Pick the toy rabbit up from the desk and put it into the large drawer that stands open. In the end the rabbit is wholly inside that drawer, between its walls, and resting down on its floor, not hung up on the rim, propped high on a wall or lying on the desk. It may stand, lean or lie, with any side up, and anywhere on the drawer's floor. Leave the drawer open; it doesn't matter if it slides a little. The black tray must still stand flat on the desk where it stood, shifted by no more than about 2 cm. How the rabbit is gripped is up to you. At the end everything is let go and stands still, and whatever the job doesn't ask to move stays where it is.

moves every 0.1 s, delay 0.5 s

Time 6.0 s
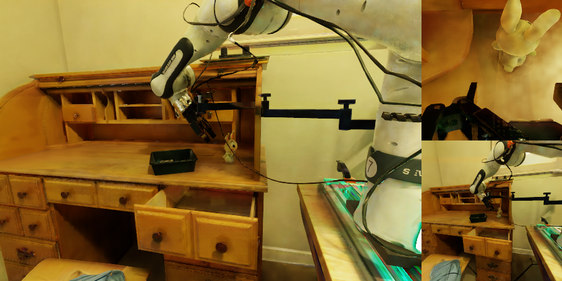C513 R505547468560579485474501403083e531450388

hold
R510508499499502497500
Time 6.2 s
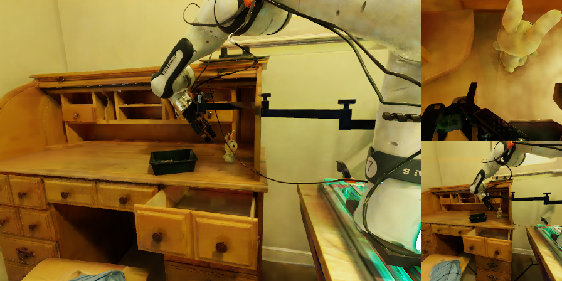C513 R505547468560579485475501403083e531451389

R519517498498503494500
R528524494496505491500
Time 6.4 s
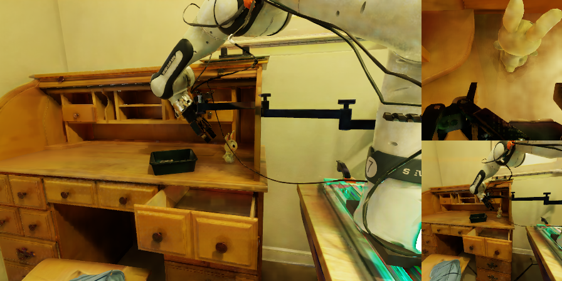C513 R505547468560578485475501403083e531451389

R531527491495506490500
R522521493497505492500
R519513491498506492500
